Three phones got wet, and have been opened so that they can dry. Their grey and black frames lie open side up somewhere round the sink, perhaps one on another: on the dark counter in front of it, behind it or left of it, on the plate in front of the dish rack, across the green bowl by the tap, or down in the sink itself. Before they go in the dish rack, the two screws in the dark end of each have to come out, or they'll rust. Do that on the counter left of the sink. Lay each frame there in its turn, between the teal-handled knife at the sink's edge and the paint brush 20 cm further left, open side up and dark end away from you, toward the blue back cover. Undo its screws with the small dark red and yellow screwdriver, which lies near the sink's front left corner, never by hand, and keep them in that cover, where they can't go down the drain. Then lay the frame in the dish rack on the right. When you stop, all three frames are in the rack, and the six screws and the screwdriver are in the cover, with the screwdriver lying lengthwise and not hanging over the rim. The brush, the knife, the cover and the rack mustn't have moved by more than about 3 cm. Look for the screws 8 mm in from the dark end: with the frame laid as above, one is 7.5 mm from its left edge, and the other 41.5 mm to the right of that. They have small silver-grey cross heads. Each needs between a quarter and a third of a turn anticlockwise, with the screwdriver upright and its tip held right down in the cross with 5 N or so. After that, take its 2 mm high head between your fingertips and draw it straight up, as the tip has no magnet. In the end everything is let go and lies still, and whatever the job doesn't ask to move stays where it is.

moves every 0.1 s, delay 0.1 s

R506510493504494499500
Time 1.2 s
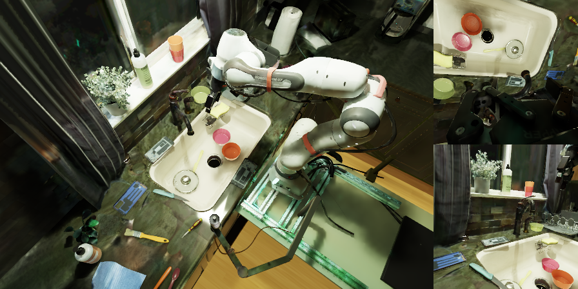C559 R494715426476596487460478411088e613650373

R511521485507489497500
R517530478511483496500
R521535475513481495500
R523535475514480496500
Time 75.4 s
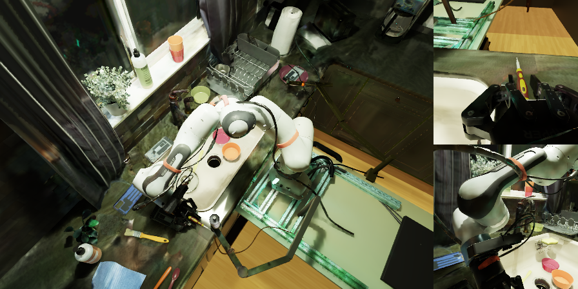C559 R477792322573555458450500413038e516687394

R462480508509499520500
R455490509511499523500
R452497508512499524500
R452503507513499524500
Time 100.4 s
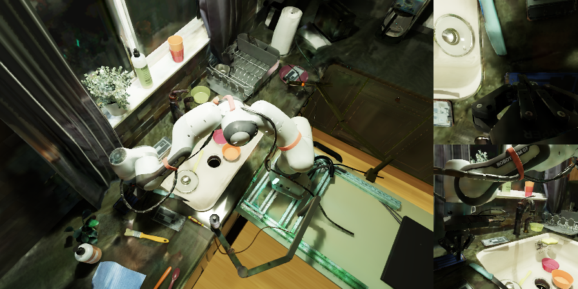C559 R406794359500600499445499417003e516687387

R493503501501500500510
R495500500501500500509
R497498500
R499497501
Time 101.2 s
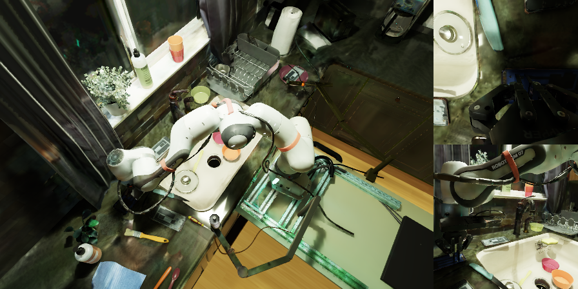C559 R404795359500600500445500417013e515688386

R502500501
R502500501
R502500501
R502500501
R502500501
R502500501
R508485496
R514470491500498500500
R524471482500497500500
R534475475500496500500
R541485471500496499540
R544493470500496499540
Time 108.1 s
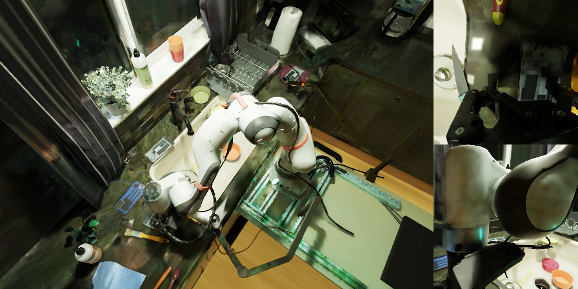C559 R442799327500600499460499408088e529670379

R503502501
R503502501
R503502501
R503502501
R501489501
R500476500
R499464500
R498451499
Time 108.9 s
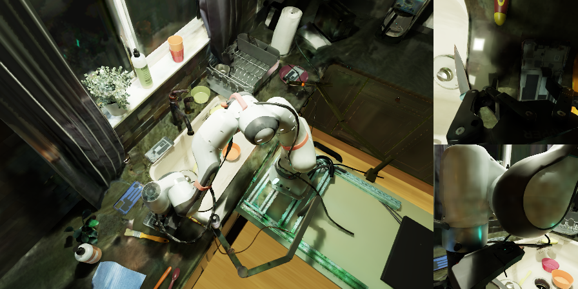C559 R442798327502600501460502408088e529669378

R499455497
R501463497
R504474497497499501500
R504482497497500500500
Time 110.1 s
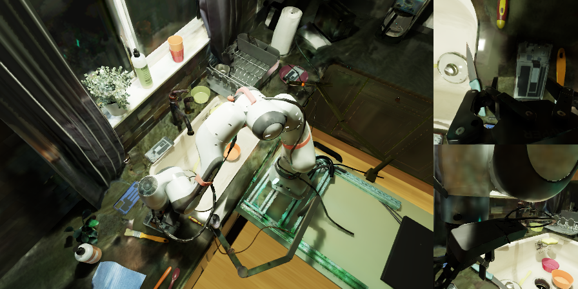C559 R442786327501600500461500408088e534665379

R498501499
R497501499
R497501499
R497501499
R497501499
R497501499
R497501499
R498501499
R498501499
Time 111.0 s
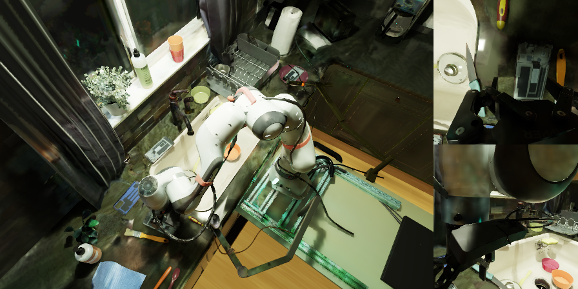C559 R442786327500600500461500408088e534665379

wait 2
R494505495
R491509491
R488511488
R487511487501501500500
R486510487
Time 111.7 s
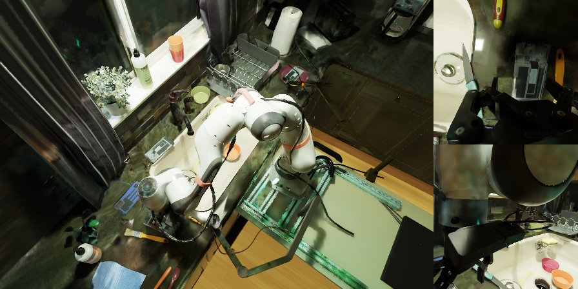C559 R441788325501600499461499408088e532666379

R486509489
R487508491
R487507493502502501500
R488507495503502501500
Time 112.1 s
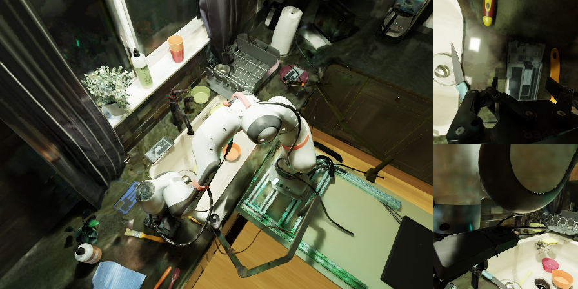C559 R439790322501600497461498408088e530669378

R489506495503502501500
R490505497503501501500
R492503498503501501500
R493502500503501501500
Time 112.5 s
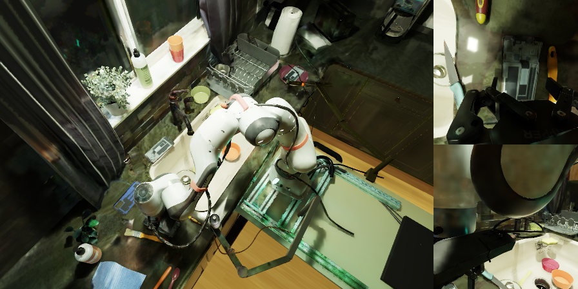C559 R437791320501600497460497408088e528670377

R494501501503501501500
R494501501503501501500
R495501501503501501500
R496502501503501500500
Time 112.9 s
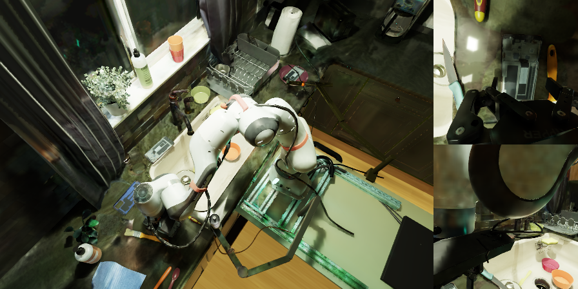C559 R436791321500600498460498408088e528671377

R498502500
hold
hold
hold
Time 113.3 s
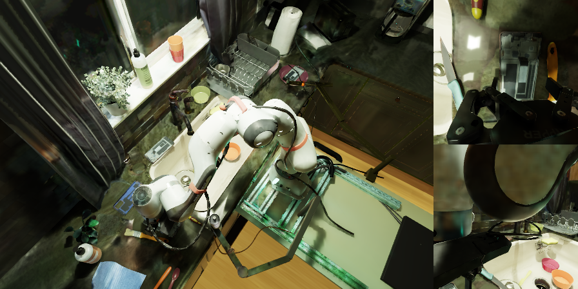C559 R436792320500600500459500409088e527672376

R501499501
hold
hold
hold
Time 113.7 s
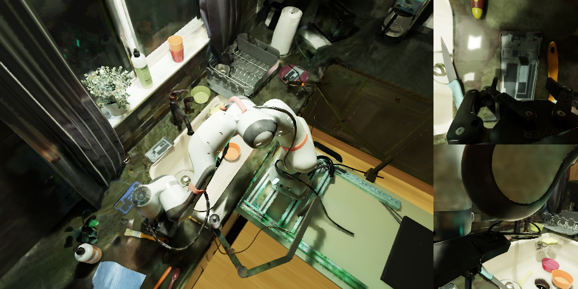C559 R435792320500600500459500409088e527672376

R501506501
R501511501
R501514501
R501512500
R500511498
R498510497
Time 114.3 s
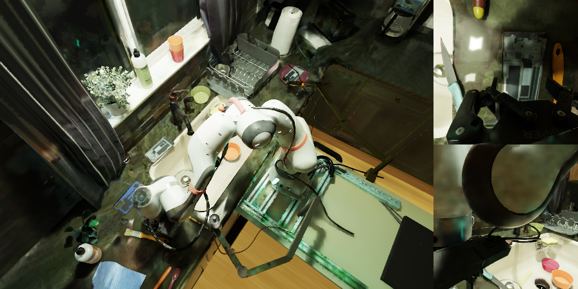C559 R437795321502600501459502409088e526673376

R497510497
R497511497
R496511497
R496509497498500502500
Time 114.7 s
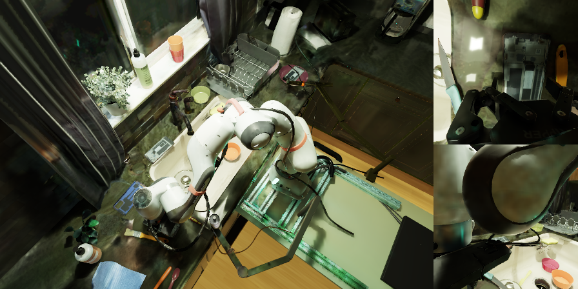C559 R437797321502600501459502409088e525674376

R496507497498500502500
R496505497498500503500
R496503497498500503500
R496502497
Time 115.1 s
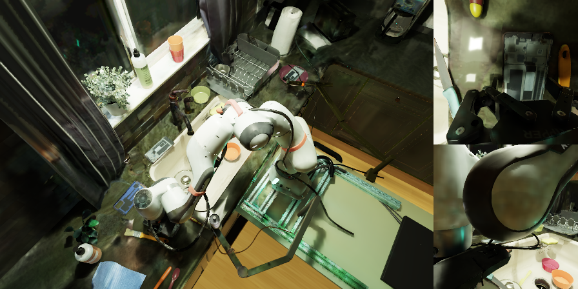C559 R437799321502600501459502409088e525675376

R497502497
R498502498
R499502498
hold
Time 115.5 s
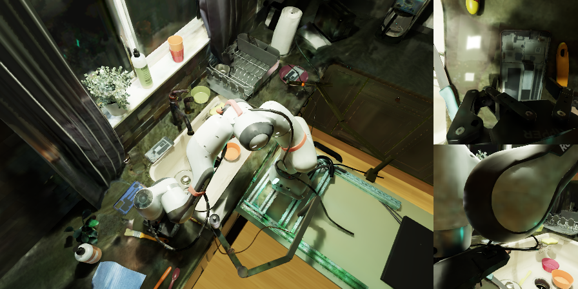C559 R435799321500600500459500409088e524675376

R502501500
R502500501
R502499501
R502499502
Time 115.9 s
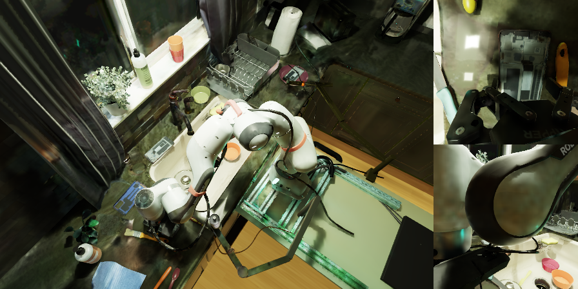C559 R436800320500600499459499409088e524675376

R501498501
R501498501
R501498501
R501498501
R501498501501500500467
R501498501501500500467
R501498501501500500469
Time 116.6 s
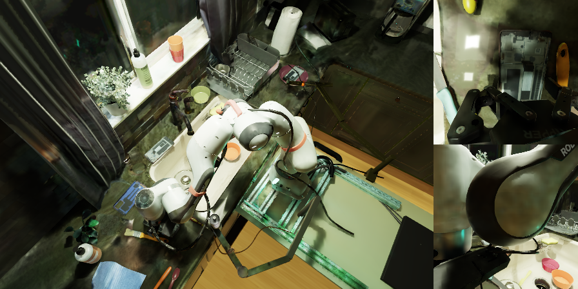C559 R435799321499600500459499409078e524675376

R502502500500500499477
R502502501500500499477
R500501500500500499477
hold
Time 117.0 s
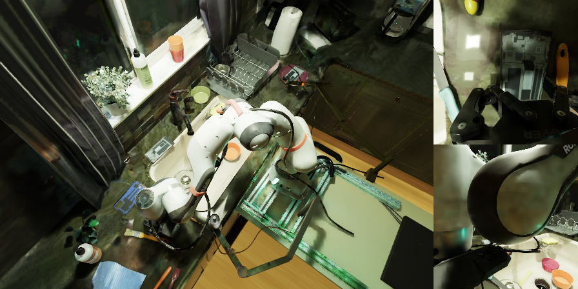C559 R436799321500600500459500409078e526673376

R501477501
R502452502
R515441516499504500490
R528436527498508500490
R539449536498510499490
R547465541498510498490
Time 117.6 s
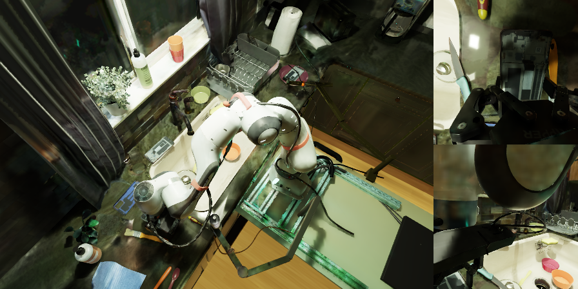C559 R438783326497600500454498411078e533666378

R548477539498510498490
R547482536497510499490
R544483533496510501490
R541483532496510501490
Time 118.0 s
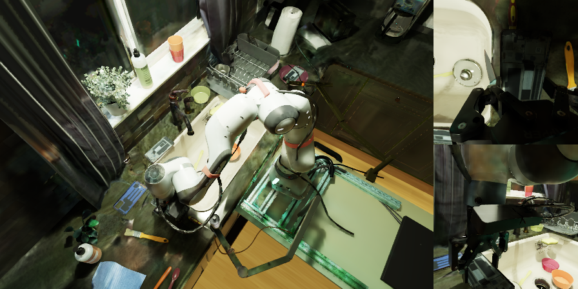C559 R449778338499600500445499416078e546656382

R540481532496510502490
R539480532497509502490
R538480531497508502490
R538480531497508502490
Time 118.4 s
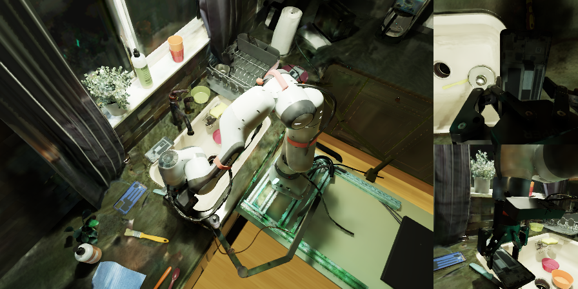C559 R460774348499600498436498424078e559650382

R537480531497508503490
R536481532497508503490
R535481533497507503490
R535481534497507503490
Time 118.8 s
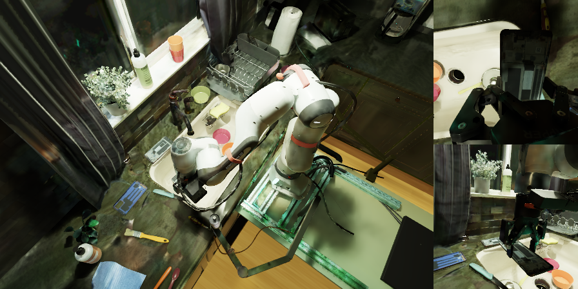C559 R470770358498600497428497431078e573646381

R534481533497507503490
R534480533497508503490
R535480533497508502490
R536480532497507502490
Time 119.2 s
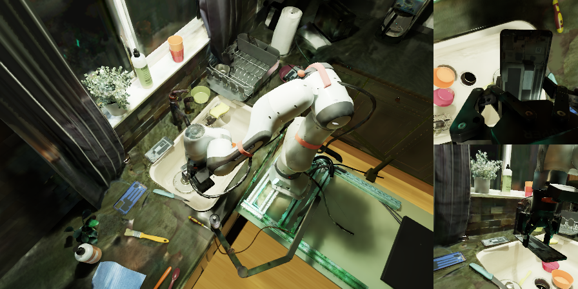C559 R479766369496600496421494439078e587645380

R536480532497507501490
R536480533497507501490
R535481533497507501490
R533482534497507501490
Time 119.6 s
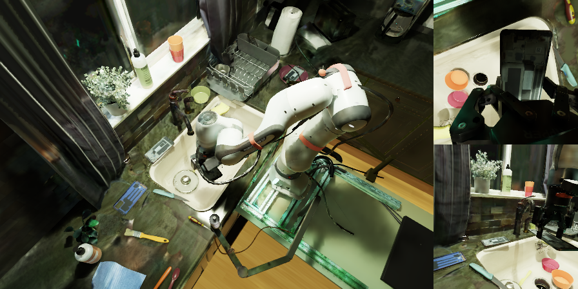C559 R489762380495600495415493447078e601646378

R532483534496507501490
R530483534496508502490
R528484535496508502490
R527485537497508502490
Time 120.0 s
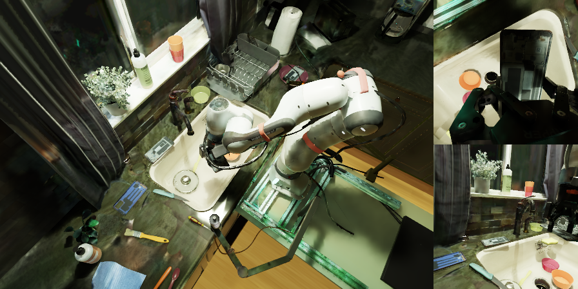C559 R498759392494600493410491457078e612649376

R526485538497507501490
R518488527498504501490
R517489529498504501490
R517490533499505500490
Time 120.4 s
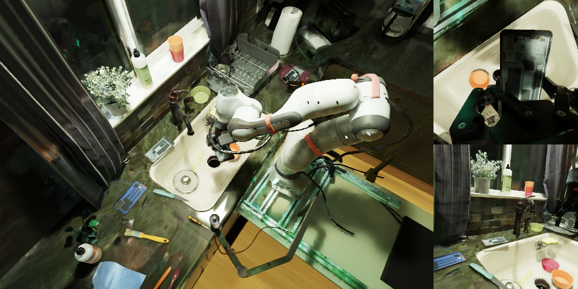C559 R505756401492599491407489465078e618652373

R519490541499506500490
R516491536499504500490
R516491539499504500490
R516492541499505499490
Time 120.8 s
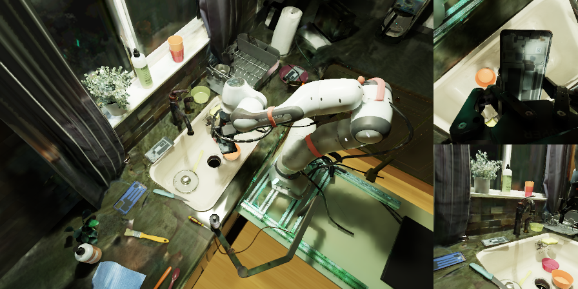C559 R509755411490599489404487473078e620653370

R517492546499506499490
R513492539499505499490
R512492540499505499490
R511491543499505498490
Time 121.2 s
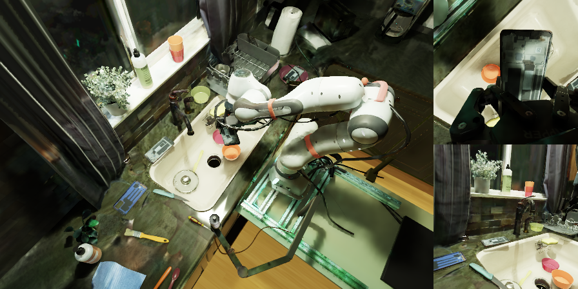C559 R515755422488599488403486482078e619653369

R512491549499505498490
R509491543499504498490
R509491545498504497490
R510492547498505497490
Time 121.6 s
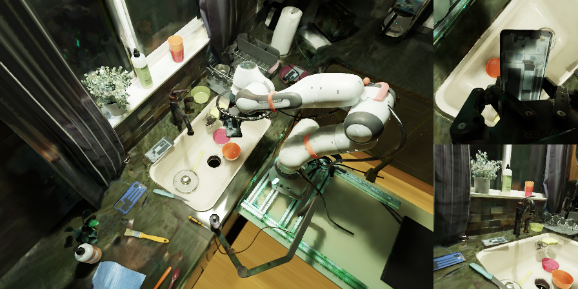C559 R519754433487598488402485490078e617652369

R511492552498506497490
R509492546498504497490
R510493548498504497490
R510493549497505497490
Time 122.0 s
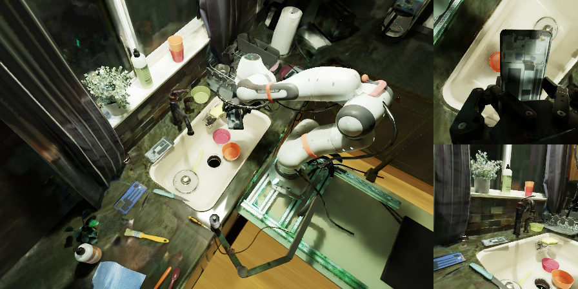C559 R522754444486598488401485498078e612650372

R512492554497506497490
R510493547498504497490
R511493549498504497490
R511494550498504496490
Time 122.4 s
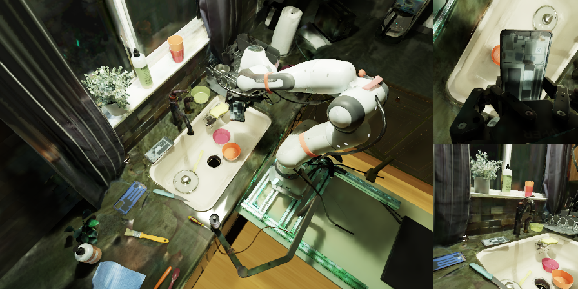C559 R526753455485598487401485507078e607647376

R513493554497505496490
R511494547497504497490
R511494549497504497490
R511495550497505497490
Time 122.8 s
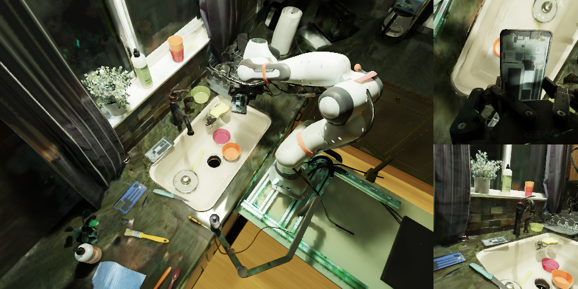C559 R530752467485598486402487515078e602646381

R512494554497506497490
R509494547497504498490
R508494548496504498490
R508495549496505499490
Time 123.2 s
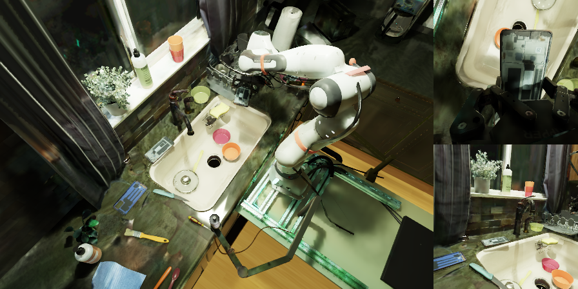C559 R535752479485598486403489523078e596645388

R508494553495506499490
R505495546496504500490
R505495548496504500490
R505496549496505500490
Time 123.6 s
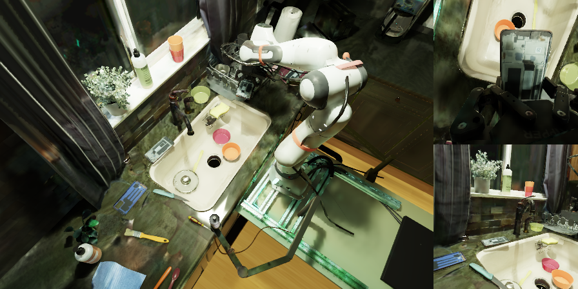C559 R539751490485598485405490531078e591645395

R506495553495506500490
R504496546496504500490
R505496549496504500490
R505497550496505500490
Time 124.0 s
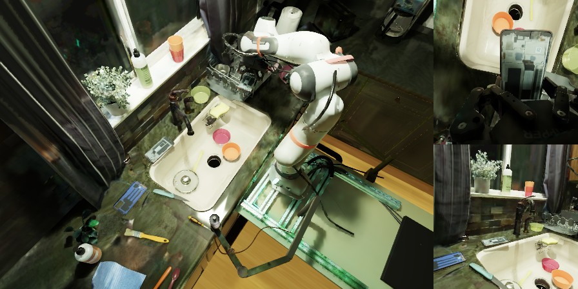C559 R543750501485598484408492539078e585646403

R506496554495506500490
R504497547496504500490
R504498549496504500490
R504498551496505501490
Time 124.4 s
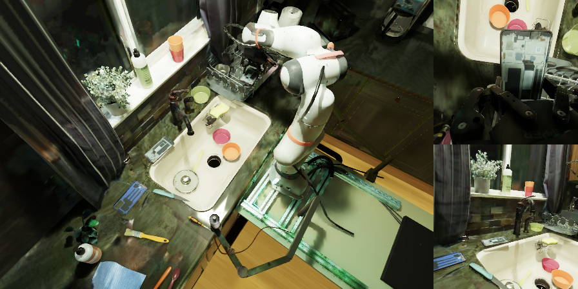C559 R548750513484597483412494547078e580649411

R505498555496506501490
R503498548496504501490
R504499549496504501490
R503500550496504501490
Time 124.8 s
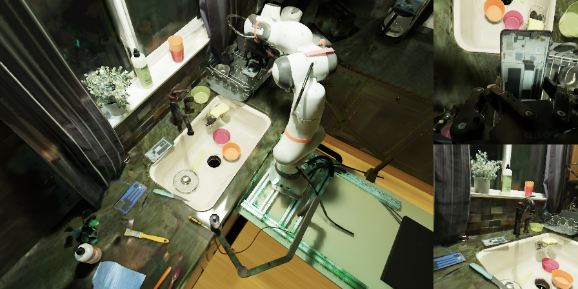C559 R552749525483597482416495554078e575653421

R504499553496505501490
R503500547496504500490
R502501544496504500490
R499502540496504500490
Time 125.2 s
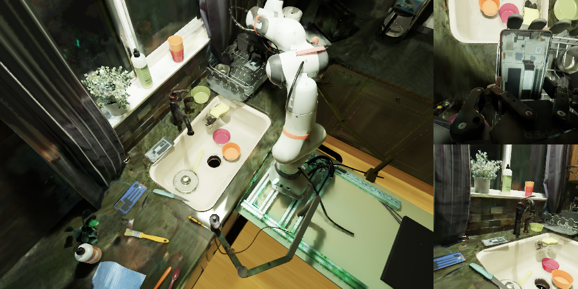C559 R556748536483597481419497559078e572659430

R497502536496504501490
R496502532497503501490
R496502528497502501490
R495502524497502502490
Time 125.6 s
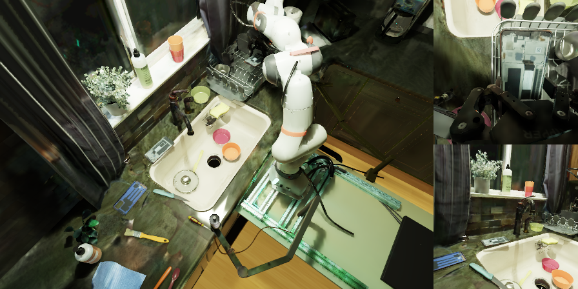C559 R558748543483597480422499563078e571664437

R494501521497501502490
R493502519498501502490
R493502518498501502490
R493502517498501502490
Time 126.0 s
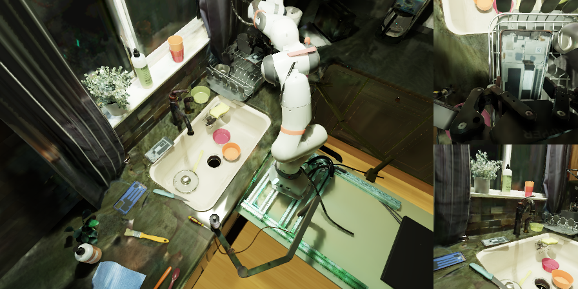C559 R559748547483597480424500565078e571668441

R492503514498500503490
R492503511498500503490
R491503509498499503490
R490503507498499503490
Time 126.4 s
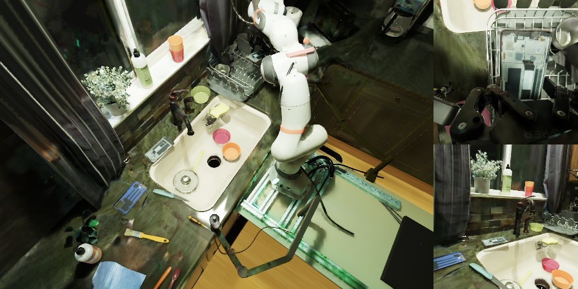C559 R560748549483597480425501566078e571670443

R489503506498499503490
R489503505498499503490
R491503506499499503490
R495501506
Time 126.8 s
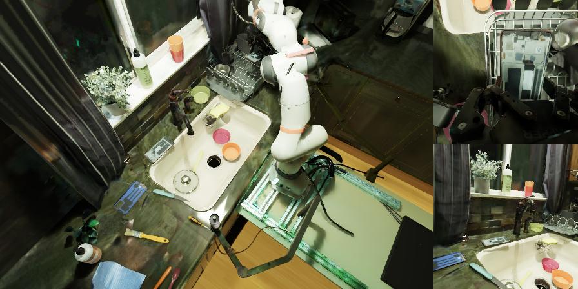C559 R558749550482596478424500566078e571671445

R497499504
R499497502
R499497500
R500498499
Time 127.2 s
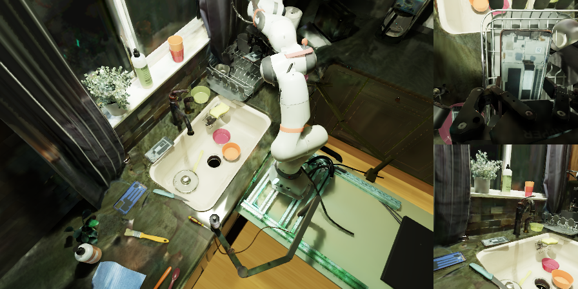C559 R557748551481596478424499565078e571673446

hold
R500500498
R500500498
R500500498
R500500498
R500500498
R500500498
R500500498
R501512499500499500490
R501524501500498500490
R502536503500497500490
R502544507
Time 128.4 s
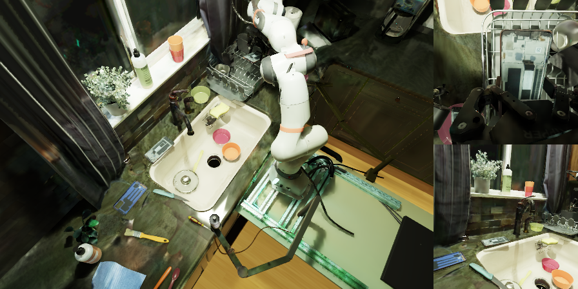C559 R557752550481595477423500564078e571674447

R502547508
R502547509502498500490
R502544508
R502539507
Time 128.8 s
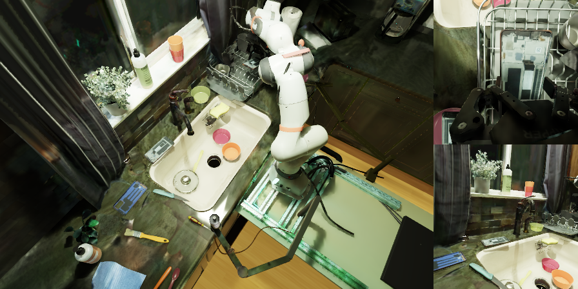C559 R557765551482595476422501562078e570677449

R502532506
R501526506
R501521506
R501518506
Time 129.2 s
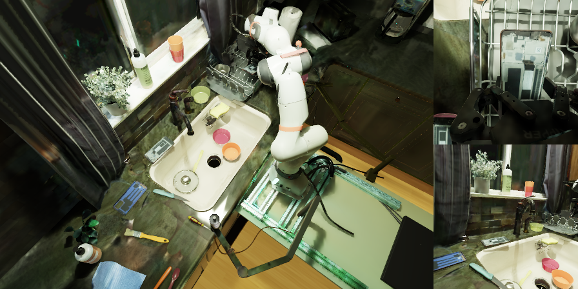C559 R557773551482595476422501562078e569679451

R501516505
R501514505
R501513505
R501513506
